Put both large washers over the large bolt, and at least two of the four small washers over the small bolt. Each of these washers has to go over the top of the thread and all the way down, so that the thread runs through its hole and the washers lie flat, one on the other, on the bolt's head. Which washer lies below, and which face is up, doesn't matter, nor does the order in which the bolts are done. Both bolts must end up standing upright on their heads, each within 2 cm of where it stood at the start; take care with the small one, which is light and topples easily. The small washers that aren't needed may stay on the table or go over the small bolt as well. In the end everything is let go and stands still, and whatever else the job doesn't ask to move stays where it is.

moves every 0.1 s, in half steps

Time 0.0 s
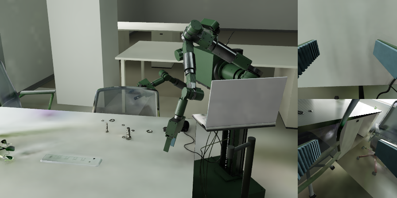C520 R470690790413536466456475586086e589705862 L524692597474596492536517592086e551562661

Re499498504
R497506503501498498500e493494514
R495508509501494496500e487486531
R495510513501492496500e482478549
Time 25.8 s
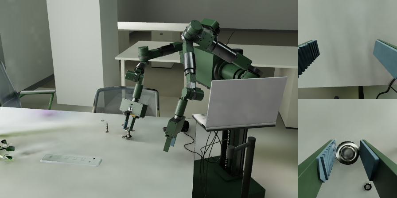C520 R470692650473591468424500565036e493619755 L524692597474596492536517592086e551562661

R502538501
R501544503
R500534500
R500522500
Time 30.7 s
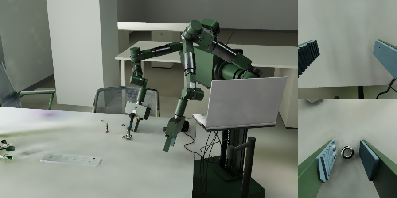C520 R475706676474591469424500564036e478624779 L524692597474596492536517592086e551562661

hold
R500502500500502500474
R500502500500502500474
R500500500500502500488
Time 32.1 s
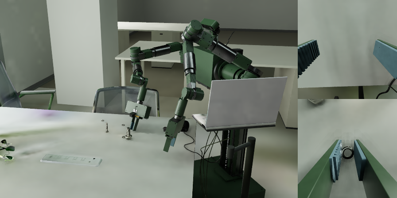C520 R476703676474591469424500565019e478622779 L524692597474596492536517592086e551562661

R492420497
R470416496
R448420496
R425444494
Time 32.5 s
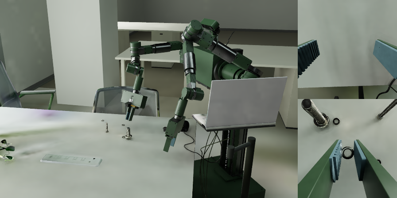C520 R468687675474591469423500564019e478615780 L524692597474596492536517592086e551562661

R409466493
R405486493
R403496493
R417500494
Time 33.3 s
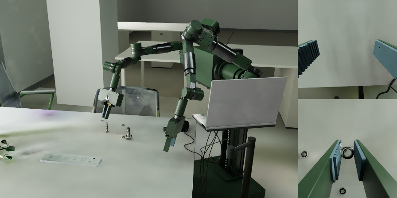C520 R436684674473591469424499565019e480616775 L524692597474596492536517592086e551562661

R501518496
R506516496
R504512495
R503506497
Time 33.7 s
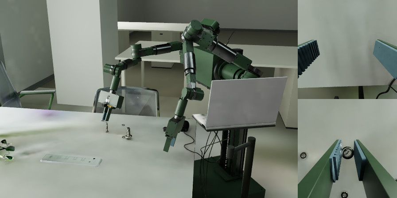C520 R437687672473591469424500565019e480618775 L524692597474596492536517592086e551562661

hold
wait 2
R501504498
R503508497
R503506497
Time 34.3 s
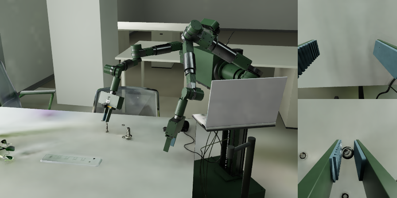C520 R437688672473591469424500565019e480618774 L524692597474596492536517592086e551562661

hold
hold
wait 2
R499506502
R499512502
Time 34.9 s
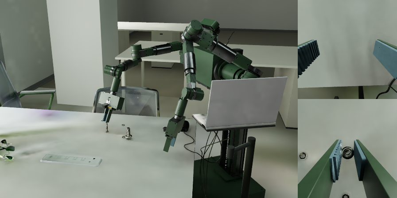C520 R438689672473591469424500565019e481619774 L524692597474596492536517592086e551562661

R500514500
R500514500
R500508500
hold
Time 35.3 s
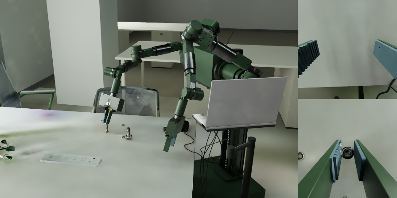C520 R438691672473591469424500565019e481620774 L524692597474596492536517592086e551562661

hold
hold
R500514500
R500528500
R500540500
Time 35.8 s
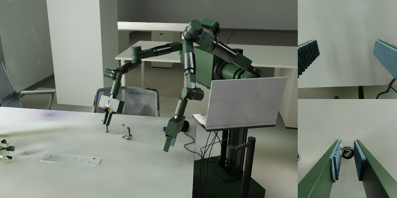C520 R437695672473591469424500565019e481622774 L524692597474596492536517592086e551562661

R500548500
R502538501
R503524499
R500510500500500500517
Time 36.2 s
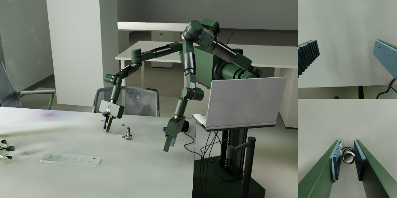C520 R437702672473591469424500565023e481626774 L524692597474596492536517592086e551562661

R500504500500500500517
R500500500500500500507
hold
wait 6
R500486500
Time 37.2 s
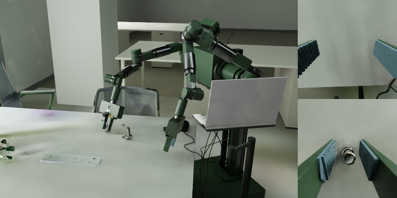C520 R437702672473591469424500565035e481625774 L524692597474596492536517592086e551562661

R500472500
R500444500
R501418498
R504424506
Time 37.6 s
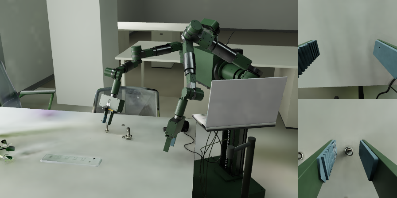C520 R438691672474591469424500565035e480620775 L524692597474596492536517592086e551562661

R510438514
R531464537
R549486558
R561498577
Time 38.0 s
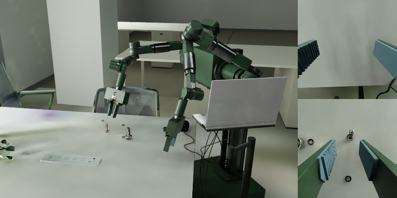C520 R447684681474591468424501565035e476615786 L524692597474596492536517592086e551562661

R573504588
R559520579
R546532561
R524548534
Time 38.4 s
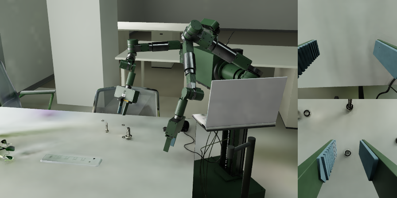C520 R459688695473591469424500565035e472614800 L524692597474596492536517592086e551562661

R506560513
R503554503
R504544501
R505532498
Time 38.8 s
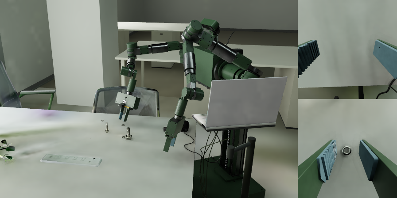C520 R460699697473591469424500565035e471620801 L524692597474596492536517592086e551562661

R506522496
R503510497
hold
hold
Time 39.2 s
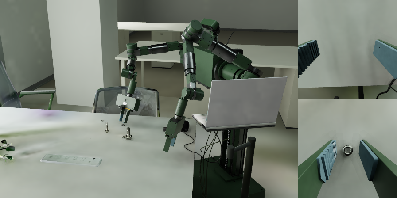C520 R460701696473591469424500565035e471621801 L524692597474596492536517592086e551562661

hold
R498510499
R496520499
R499520497
R501516498
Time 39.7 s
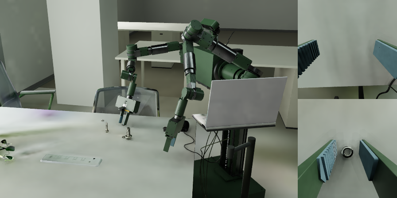C520 R460704696473591469424500565035e472623800 L524692597474596492536517592086e551562661

R500512500
R500512500
R500506500
hold
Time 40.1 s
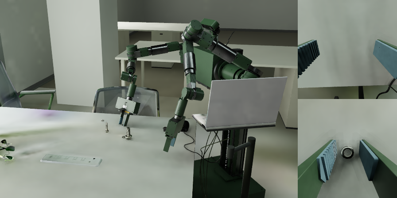C520 R460706696473591469424500565035e472624800 L524692597474596492536517592086e551562661

R500500500500500500474
R500500500500500500474
R500500500500500500490
R500500500500500500492
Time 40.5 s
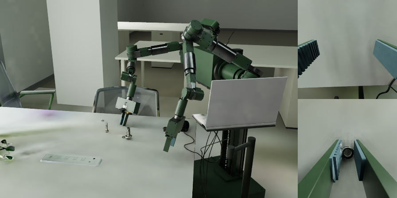C520 R460706696473591469424500565019e472624800 L524692597474596492536517592086e551562661

R500500500500500500491
R500500500500500500492
hold
hold
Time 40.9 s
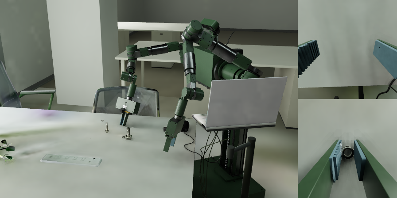C520 R460706696473591469424500565019e472624800 L524692597474596492536517592086e551562661

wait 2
R500484500
R500470500
R497442497
R492414493
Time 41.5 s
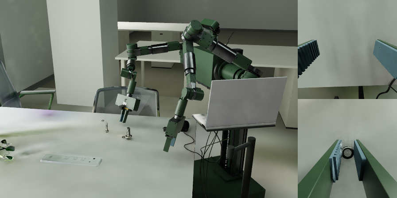C520 R460700696474591469424500565019e472621800 L524692597474596492536517592086e551562661

R475414474
R458422457
R444452444
R436476435
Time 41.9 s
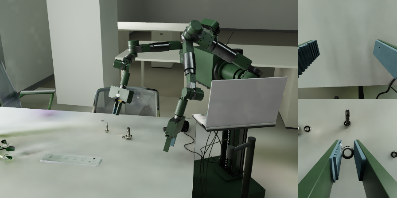C520 R451684687473591469424500565019e473614793 L524692597474596492536517592086e551562661

R438492435
R445498435
R460504452
R473506463
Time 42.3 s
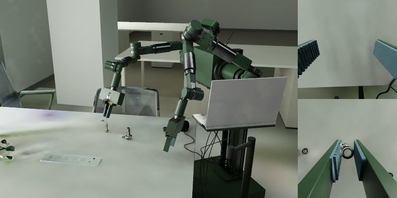C520 R438683676473591469424499565019e479615778 L524692597474596492536517592086e551562661

R488514479
R501520492
R506518496
R506514496
